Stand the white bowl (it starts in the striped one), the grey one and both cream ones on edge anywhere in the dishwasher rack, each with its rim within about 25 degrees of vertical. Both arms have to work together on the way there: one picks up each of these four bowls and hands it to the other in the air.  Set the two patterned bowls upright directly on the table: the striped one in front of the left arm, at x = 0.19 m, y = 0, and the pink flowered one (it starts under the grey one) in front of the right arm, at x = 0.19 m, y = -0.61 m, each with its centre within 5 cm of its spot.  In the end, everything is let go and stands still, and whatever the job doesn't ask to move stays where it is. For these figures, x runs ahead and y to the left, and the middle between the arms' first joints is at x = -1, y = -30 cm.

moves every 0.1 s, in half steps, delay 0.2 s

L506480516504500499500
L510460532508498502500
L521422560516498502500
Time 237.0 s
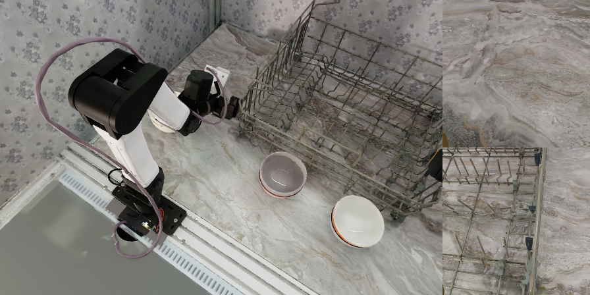C558 R620617311529562573589512455093 L505659401546547575585498448093

L533382584523498502500
L539350594531498503493
L537338591531498506493
L536334575528500510492
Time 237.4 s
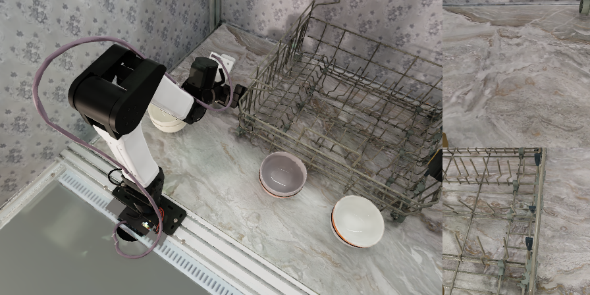C558 R620617311529562573589512455093 L509649409547543577585501448092

L539330561527502511500
L543328539523506513495
L551326519523510516500
L559330491520514518495
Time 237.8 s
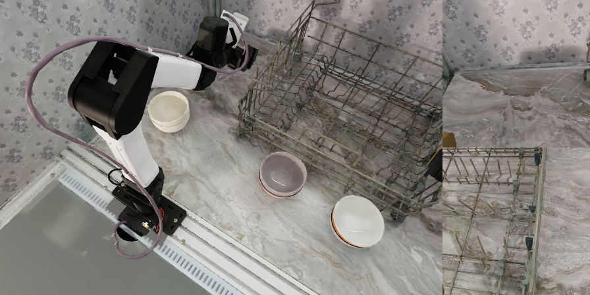C558 R620617311529562573589512455093 L516624422547531582585509448082

L563332472518518519500
L568346444515522522494
L571356426513526523500
L573378400508532526495
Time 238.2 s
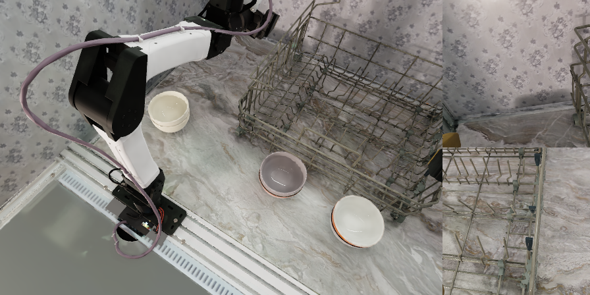C558 R620617311529562573589512455093 L529598422553525581579520442076

L573394386507536529500
L572422367504540531495
L572444357502542535500
L569476348500546539495
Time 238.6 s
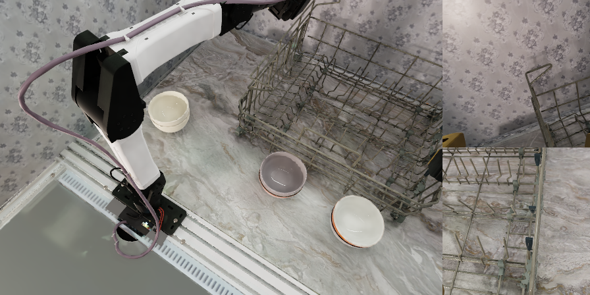C558 R620617311529562573589512455093 L544578408565526571565530430070

L565494345499548542500
L560526346497548546494
L560548346496550548500
L550566346497550553495
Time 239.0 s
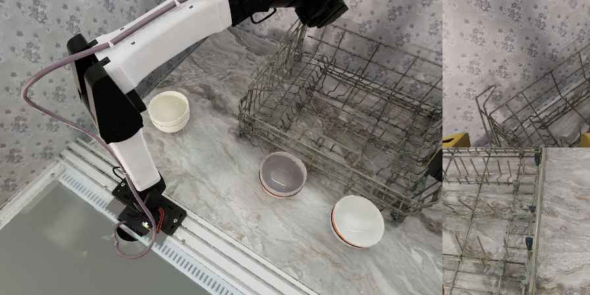C558 R620617311529562573589512455093 L557569383577534553540539417064

L543570346499550552500
L533578345501550552495
L524584346503552551500
L516594352506550552495
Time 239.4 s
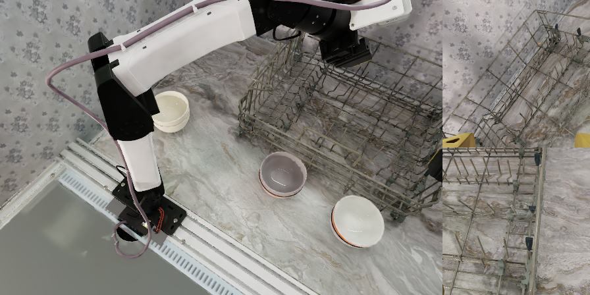C558 R620617311529562573589512455093 L568578357579553531506543410058

L511600355506550552500
L504606362509550552494
L500612367511548553500
L491618376514548553495
